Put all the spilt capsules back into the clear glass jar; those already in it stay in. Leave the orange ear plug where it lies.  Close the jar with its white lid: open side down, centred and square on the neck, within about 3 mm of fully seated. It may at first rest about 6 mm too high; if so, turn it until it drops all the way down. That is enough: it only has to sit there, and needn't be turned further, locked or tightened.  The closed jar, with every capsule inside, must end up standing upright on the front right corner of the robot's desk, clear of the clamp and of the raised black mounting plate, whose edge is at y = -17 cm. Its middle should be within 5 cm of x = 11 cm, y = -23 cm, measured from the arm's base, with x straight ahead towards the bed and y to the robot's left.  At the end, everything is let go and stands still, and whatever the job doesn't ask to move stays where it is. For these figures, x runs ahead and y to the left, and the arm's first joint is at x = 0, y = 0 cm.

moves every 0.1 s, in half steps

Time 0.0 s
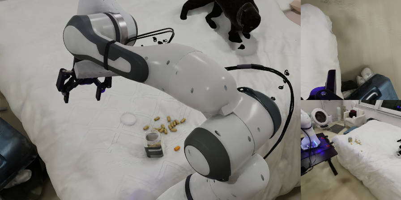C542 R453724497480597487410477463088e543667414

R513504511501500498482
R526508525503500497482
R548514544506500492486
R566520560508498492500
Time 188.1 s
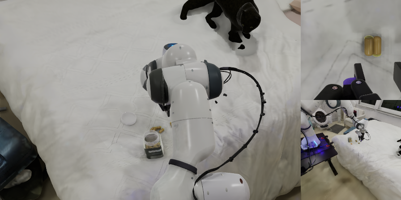C542 R526845609503600499404503471037e527716509

R490508511500498508500
R490504509500498508500
R489502507500498508500
R491502504500498508500
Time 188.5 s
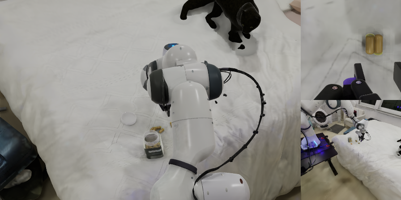C542 R526845610503600500404503471037e527716509

R491502504500500508500
R493502504
R497502503
hold
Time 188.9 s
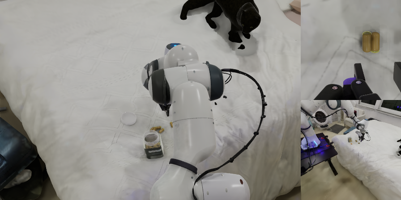C542 R525845610500600500404500471037e528717509

hold
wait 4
R502510493
R505520486
R507534480
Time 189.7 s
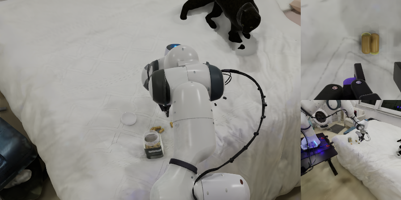C542 R525847609499600499404499471037e528718510

R508542475
R507536480
R507532486
R505526488
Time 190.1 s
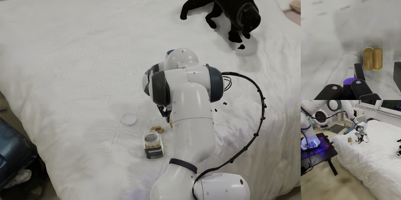C542 R526852607500600497404499471037e528720510

R504518493
R505512495
R503506497
R503502497
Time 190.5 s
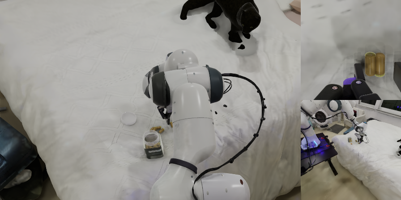C542 R526854606500600497404499471037e528721511

hold
R503500495
R501498494
R501494496
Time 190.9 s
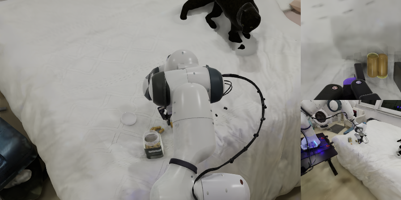C542 R526855606500600500404500471037e528721511

R499492496
R499496496
R499502494
R499508494
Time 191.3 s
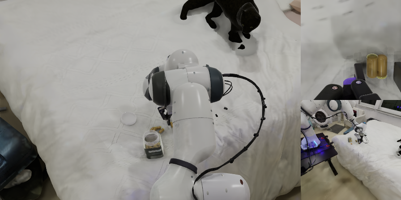C542 R526855606500600500404500471037e528720511

R501514494
R499516494
R499514496
R498514499
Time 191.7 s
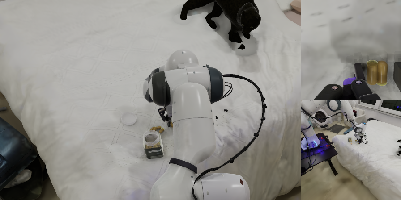C542 R527856605500600499404500471037e528720511

R498514500
R499512502
R499510504
R499510504
R499510504
R499510504
R499508506
R499508506
R499506506
R499506506
R499506506
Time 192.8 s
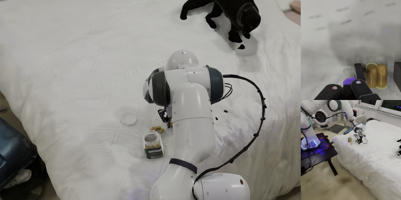C542 R526857604500600499404500471037e528720511

R499506506
R499506504
R500506502
R500506500
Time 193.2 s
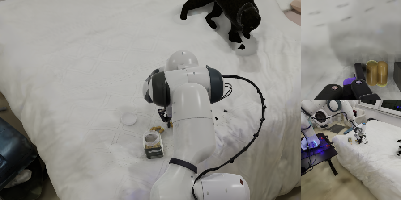C542 R526857605500600500404500471037e528721511

R502506500
R502506500
R502506500500498498463
R502506500500498498463
R500506498500498498467
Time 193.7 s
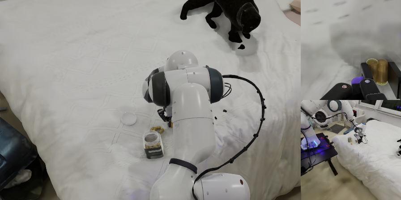C542 R525857605499600500405499470021e528721511

R506506499500500498477
R510508500500500498481
R510508500500500498481
R510508500500500498481
R510508500
R510508500
R510508500
R510508500
R510508500
R510508500
R510508500
R510508500
R510508500
R510508500
R510508500
R510508500
R511488504
R510470508
R508430506501498496490
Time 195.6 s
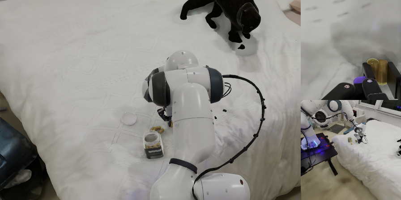C542 R525856606499600500405499470019e528720511

R506392501501494494490
R502354483500490490490
R500328465499488486490
R503362452497490486490
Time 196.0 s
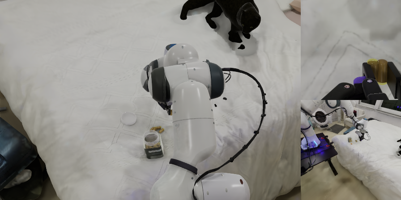C542 R524841610500600504406502466019e527713507

R489376418496488484490
R480388390496486482490
R469418372498488482490
R464438365500490482490
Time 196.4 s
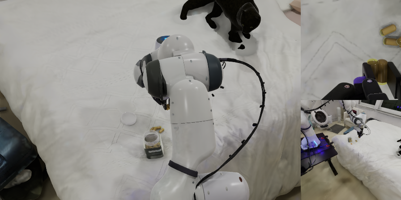C542 R519829602505600505409507459019e524700500

R464456365500494484490
R480468392501496487490
R484474397502498489490
R484476399504498489490
